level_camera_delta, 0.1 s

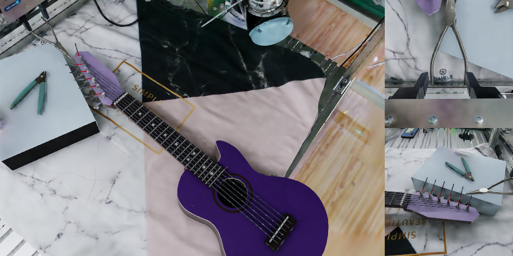R -354 624 617, -2 100 3, -62 2 -78, 48. Camera 758, 5 88 47, 100 -6 0

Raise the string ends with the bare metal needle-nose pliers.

R498501498500500500477
